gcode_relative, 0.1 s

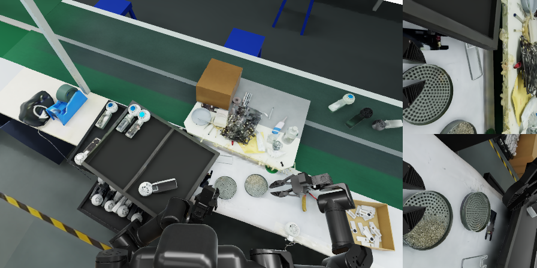R 340 -379 79, -3 81 -58, 100 3 0, 22. L 345 -97 81, 68 -35 -64, -46 -89 0, 22. Camera 59 -37 1228, 45 -1 -89, -1 -100 0

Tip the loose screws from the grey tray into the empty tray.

T1 G91 G1 X-1.8 Y4.9 Z-1.7 A0.5 B-0.3 C-0.1 S21.9
T2 G91 G1 X3.7 Y-1.4 Z-2.9
